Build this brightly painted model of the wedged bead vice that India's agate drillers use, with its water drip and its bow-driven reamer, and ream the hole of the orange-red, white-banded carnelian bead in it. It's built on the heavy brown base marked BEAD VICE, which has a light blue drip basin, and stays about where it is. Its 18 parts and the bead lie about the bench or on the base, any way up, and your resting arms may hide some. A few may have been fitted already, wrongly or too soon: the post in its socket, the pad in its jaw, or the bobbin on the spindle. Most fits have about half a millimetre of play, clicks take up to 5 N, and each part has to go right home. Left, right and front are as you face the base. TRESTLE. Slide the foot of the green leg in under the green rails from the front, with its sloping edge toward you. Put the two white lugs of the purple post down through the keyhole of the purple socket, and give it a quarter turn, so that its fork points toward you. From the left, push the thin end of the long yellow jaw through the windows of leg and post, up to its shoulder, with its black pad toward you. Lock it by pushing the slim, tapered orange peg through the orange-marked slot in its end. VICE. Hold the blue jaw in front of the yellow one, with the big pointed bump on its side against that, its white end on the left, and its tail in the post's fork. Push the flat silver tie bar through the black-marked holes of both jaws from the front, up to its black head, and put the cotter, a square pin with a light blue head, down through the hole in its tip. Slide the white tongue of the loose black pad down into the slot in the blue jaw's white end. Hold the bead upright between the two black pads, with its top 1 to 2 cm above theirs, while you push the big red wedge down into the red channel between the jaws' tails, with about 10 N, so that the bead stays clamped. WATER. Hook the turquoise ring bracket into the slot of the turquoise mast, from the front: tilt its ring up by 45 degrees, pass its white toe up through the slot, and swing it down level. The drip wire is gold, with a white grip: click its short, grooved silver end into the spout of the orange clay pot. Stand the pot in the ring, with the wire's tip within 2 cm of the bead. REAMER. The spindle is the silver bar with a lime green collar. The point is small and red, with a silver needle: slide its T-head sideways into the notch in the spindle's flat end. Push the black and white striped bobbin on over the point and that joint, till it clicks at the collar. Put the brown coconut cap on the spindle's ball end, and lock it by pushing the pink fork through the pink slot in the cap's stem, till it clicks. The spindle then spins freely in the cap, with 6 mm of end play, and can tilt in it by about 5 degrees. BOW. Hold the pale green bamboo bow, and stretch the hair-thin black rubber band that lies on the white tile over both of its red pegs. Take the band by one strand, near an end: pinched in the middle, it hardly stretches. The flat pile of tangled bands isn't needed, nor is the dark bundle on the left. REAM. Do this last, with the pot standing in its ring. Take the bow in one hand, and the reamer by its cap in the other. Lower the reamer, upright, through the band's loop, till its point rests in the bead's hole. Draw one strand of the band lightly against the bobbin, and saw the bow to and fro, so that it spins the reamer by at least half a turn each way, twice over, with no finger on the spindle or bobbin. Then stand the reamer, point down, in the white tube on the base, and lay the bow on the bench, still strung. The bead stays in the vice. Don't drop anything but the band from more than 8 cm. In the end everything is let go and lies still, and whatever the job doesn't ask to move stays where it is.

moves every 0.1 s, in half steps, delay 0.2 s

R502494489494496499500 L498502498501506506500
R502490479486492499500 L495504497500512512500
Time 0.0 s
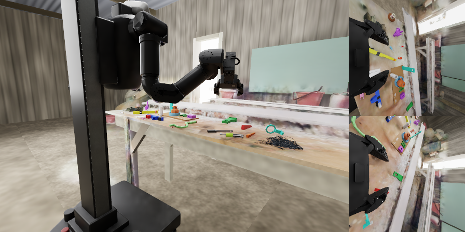C510 R576518502523557579596501471092e485510445 L426516620568556547558498419092e358508523

R505488473481492497500e540474429 L493506495501514514500
R502488477484492499500e535470426 L495504497500512512500
R501494473482490499500 L495506495500514512500
R501496475482490499500 L493506495501516514500
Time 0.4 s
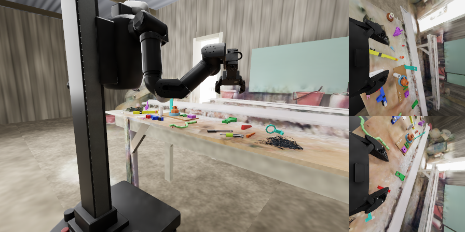C510 R577515499520564574597498476092e490507438 L425516620567561543552503415092e353506528

R503496471481490497500e535460436 L493506495501516516500
R502496479486492499500e527460438 L495504497500512512500
R501498473484492499500 L495506497498512513500
R503498471482490499500 L493508495499514514500
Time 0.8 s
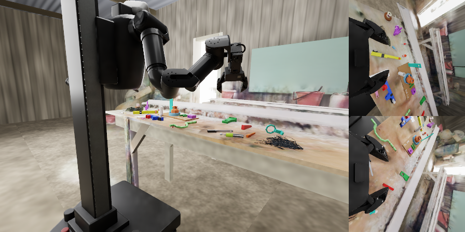C510 R577514494516572568598495483092e497500426 L424517619565567536542508410092e346502535

R504498469480490500500e531450447 L493506495501516516500
R504500479486494499500e523452451 L495504495500512512500
R503502475486494499500 L495504497500512512500
R503502471482490499500 L495506495501514514500
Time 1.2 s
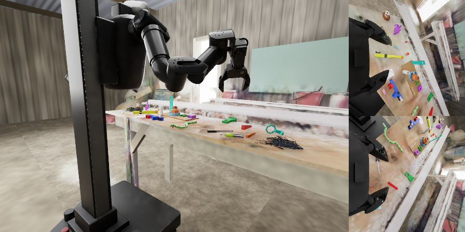C510 R578513489512580559599492490092e503492417 L423518618561573530533511406092e340497543

R504498467479490498500e525446461 L493508495501516516500e482476532
R504498477486494499500e517450462 L495506495500512510500
R503502475486492499500 L497506496500512510500
R505504471482490499500 L495504495501514514500
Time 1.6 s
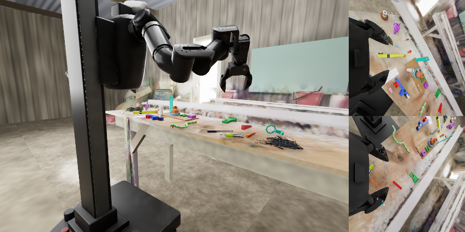C510 R578513484509586550600491497092e508484410 L421519617557578525523514404092e336493549

R506502466479490498500 L493504495501516516500
R504500477487494498500e514454475 L495504497500512510500
R502504477487494498500e514450475 L495504497500512512500
R504506467479492498500 L493506495499514514500
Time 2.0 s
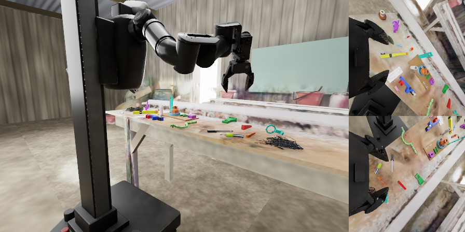C510 R579513479507591541599490505092e511476406 L420519616552583520512516402092e333488554

R504506469479490498500 L493506497501516516500
R504504479486492499500 L496504499500512512500
R504504477486494501500e512462490 L495504497500512510500
R505506473484492499500e514454487 L493504497500514512500e498482523
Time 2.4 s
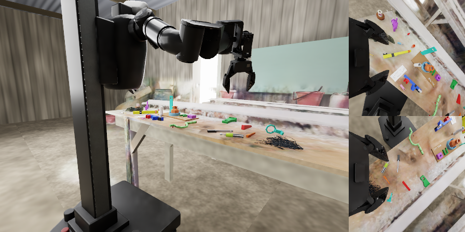C510 R580514474507595530599489512092e514467403 L419520616546588515501516401092e331482560

R506508468481490497500 L493506495501516516500
R501508475486492499500 L495504497500512512500
R502506479488494500500 L495502497500510510500
R504506477486494501500 L495504497500512510500
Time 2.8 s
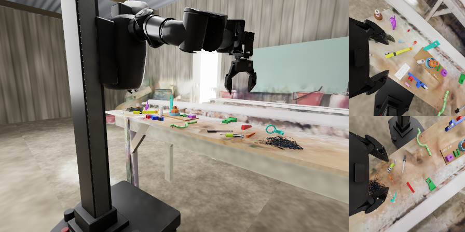C510 R580515469506598520598490519092e516461401 L418521615539591511491516402092e331477565

R504506477486494499500e511464496 L495504497502512510500
R503506481487494498500e509464494 L496502499502510510500
R503506481487494498500 L495502497500510510500
R502506489494496499500 L498502498499506506500
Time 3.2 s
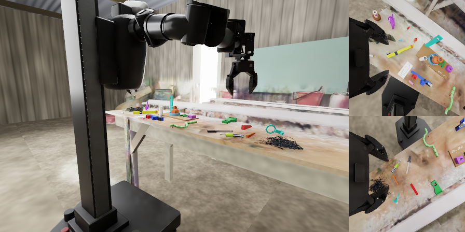C510 R581516465506599511597492524092e518456400 L417522614533594509482516403092e330473569

R502506489494496501500 L498502500501504504500
R502506487494496499500 L498502498501506506500
R502506487492496500500 L498502498499506506500
R500506490494496499500e508476499 L498502498499506506500
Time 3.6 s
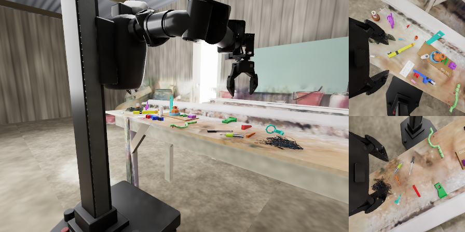C510 R581518462506600506596493528092e519453400 L416522614529595508477515404092e330470571

R502504491494498499500e508474499 L498500500501506504500
R500504490494498499500 L498500498501506504500
R500504492494498499500 L496502499
R500504492494496501500 L498502498499504504500
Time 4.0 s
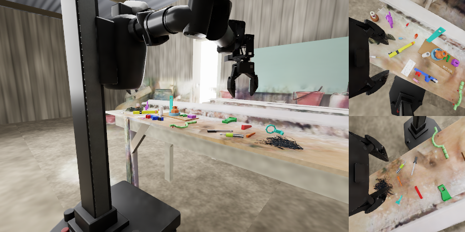C510 R582519460507600501595493530092e519450400 L416522614526596507473514405092e330468573

R501504494496496501500 L498502498499504506500
R502506491496498499500 L498500500501504506500
R502506491494498499500 L498502498501504504500
R501504494e506484501
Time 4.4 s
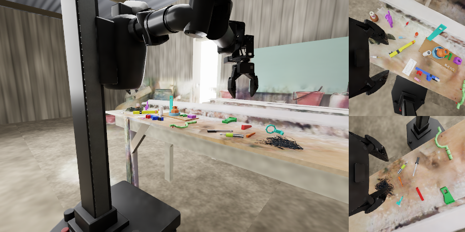C510 R582519459507600498594494532092e520449400 L416523613524597506470513406092e331466575

R499502496e504484499 L495502497500508508500
L493504495501514514500
L491504498501518516500
L493504497500512512500
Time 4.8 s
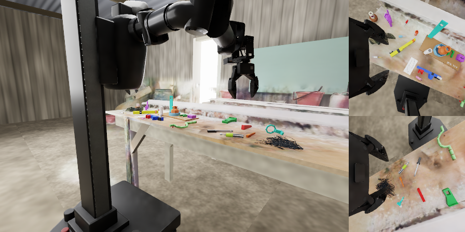C510 R582520458507600496594495533092e521447400 L415523613520598505465512407092e331463577

L496502501501504506500
hold
hold
hold
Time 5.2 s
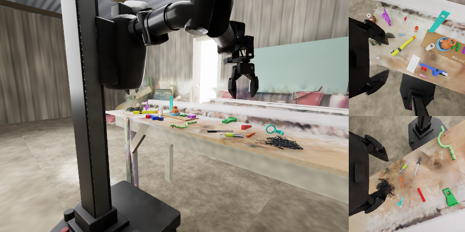C510 R582520457507600496594495533092e521447400 L414524612514599504458510410092e332459580

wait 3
R500502502e500502500
R498508511504500501500e500504500
R494518521511502502500e498508500
R489526530515502505500e496514501
R485532539520504507500e496518501
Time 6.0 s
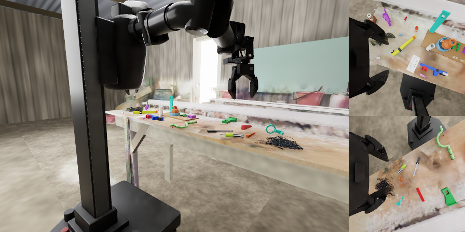C510 R582521459507600498594494533092e521448400 L414524613513599505458510410092e332459580

R483536552523506506500e496522503
R477540563526508507500e497528505
R473540574530508511500e499532506
R471540587533510512500e500534510
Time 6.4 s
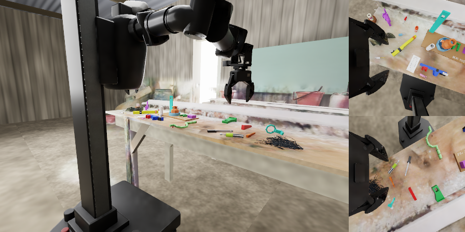C510 R579528469503599513595493529092e520451401 L414524613513599505458510410092e332459580

R471536595535514512500e500536512
R467532604535516512500e501538514
R463528609535518514500e501540518
R458522614536518516500e504542522
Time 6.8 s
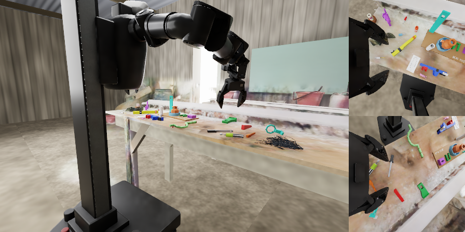C510 R573535488498593537598495519092e520458403 L414524613513599505458510410092e332459580

R457516616534520518500e505542526
R455510618530522521500e508542531
R455504618528522521500e511542535
R452500615524524522500e511540539
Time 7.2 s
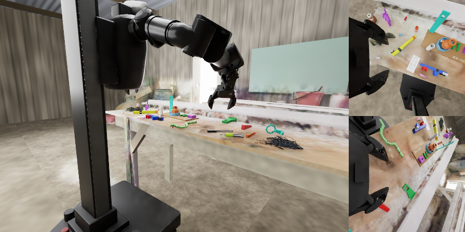C510 R564539512495580560600504503092e521466407 L414524613513599505458510410092e332459580

R449498609521522525500e512536541
R446498604517520525500e514534544
R445498598511520526500e515530546
R439496589507518525500e517528548
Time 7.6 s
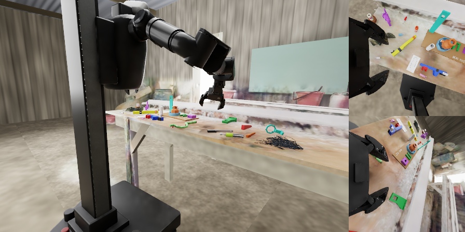C510 R555540534494568573597521488092e523473415 L414524613513599505458510410092e332459580

R438496581502514524500e517522548
R436498571498512523500e517518550
R438498560496510521500e517516548
R436500551493506520500e517512546
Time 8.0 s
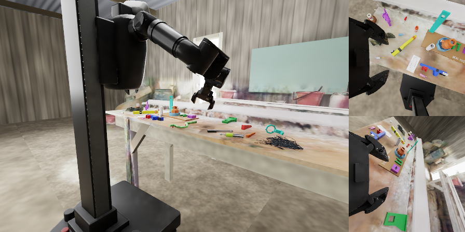C510 R543539551493565576589539476092e526478424 L414524613513599505458510410092e332459580

R441502542491504518500e516508544
R443500533489504516500e516506542
R448500526488502512500e513504538
R453500521490500510500e513502534
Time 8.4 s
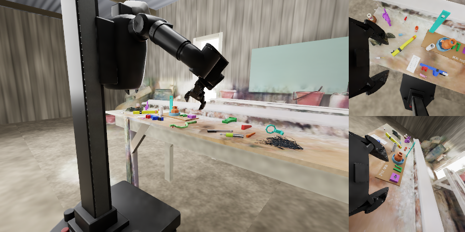C510 R530540560487568572581549468092e529480433 L414524613513599505458510410092e332459580

R462502513491500508500e511500528
R471502509491500506500e508500523
R477502506493498505500e506500519
R487500507e504500511
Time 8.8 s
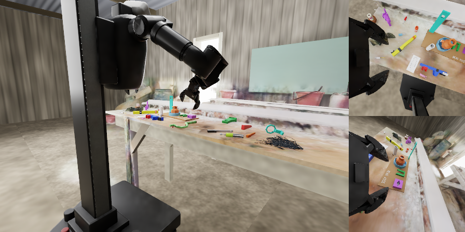C510 R522540563483573567577552463092e532481438 L414524613513599505458510410092e332459580

R496500503e501500504
hold
hold
hold
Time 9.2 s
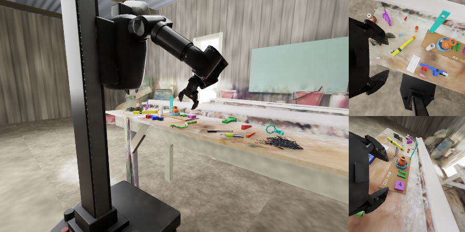C510 R519540564481574565576553462092e532481441 L414524613513599505458510410092e332459580

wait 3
R495504507e500504508
R484514525494502503500e498514533
R464526549489502508500e498522567
R442532572485498509500e498522600
R426536585480494504500e496514629
R415530589475490495500e493498650
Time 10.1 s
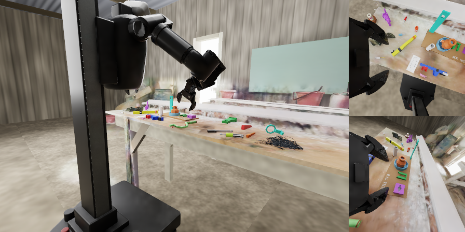C510 R515544570479577561574553458092e532483451 L414524613513599505458510410092e332459580

R416524585471484485500e488476663
R435516575471482473500e482454664
R465506562471482463500e475436651
R493492550474484458500e470426634
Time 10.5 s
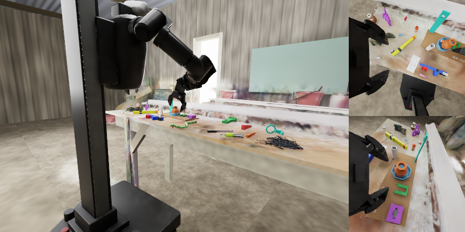C510 R498551587480588543580540455092e529482480 L414524613513599505458510410092e332459580

R520482541480488457500e469428606
R532478531487494462500e473440574
R526484518493496475500e483462542
R513494506498498488500e493484518
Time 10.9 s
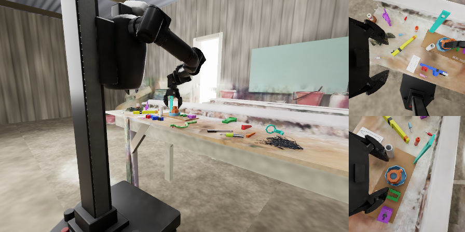C510 R497549596503597526590508458092e524470504 L414524613513599505458510410092e332459580

R504500499
hold
hold
hold
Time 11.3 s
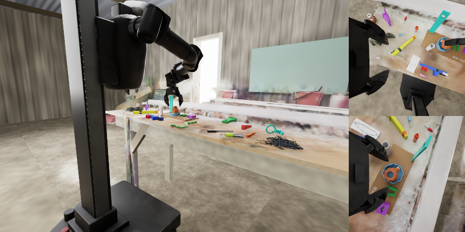C510 R499548598511597524591500459092e522466509 L414524613513599505458510410092e332459580

hold
R502506502500500500488
R503512504498500500488
R505514503498500500490
R503512504500500500495
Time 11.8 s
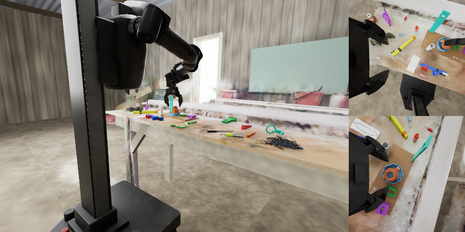C510 R499549598511597524591500459088e522466509 L414524613513599505458510410092e332459580

R504512501
R502512502
R502512500
R500512500
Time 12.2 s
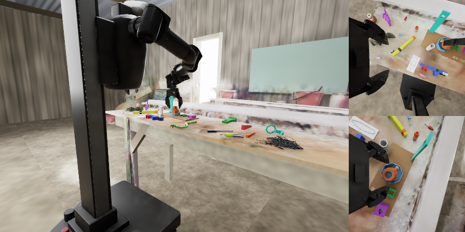C510 R500551599511597524591500459080e521466510 L414524613513599505458510410092e332459580

R500512500
R500510500
R502510500
R500512500
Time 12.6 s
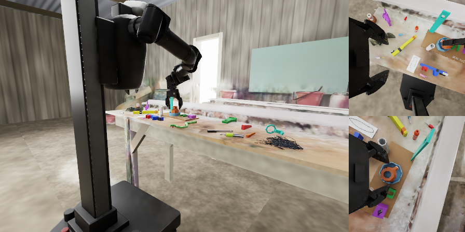C510 R500552599511597524591500459080e520466510 L414524613513599505458510410092e332459580

R500512500
R500512500
R502512500
R500512500
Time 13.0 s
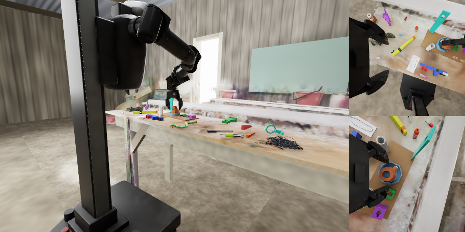C510 R500554599511597524591500459080e519466511 L414524613513599505458510410092e332459580

R500508500e501492504
R500504498e502492502
R504500499
hold
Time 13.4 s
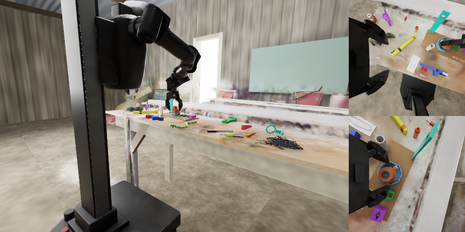C510 R500556600510597523591500459080e519466511 L414524613513599505458510410092e332459580

hold
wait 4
R500500500500502500464
R500500500500500500464
R498500500500500500470
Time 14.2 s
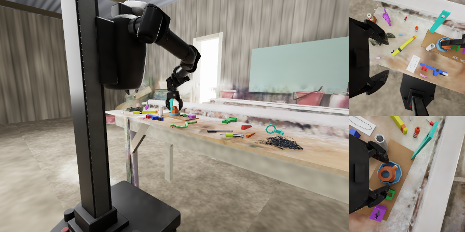C510 R501556600511597523591500459077e519466512 L414524613513599505458510410092e332459580

R500500500500500500487
R500500500500500500487
R500500500500500500487
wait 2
R500488500
R500476500
R501466504
